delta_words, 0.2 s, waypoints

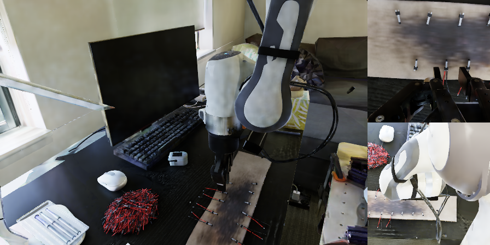R 87 457 552, 2 100 -1, -41 0 -91, 30. Camera 497, -2 44 90, 100 5 0

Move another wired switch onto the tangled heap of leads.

R right 2 down 20 tipleft 1 close 12
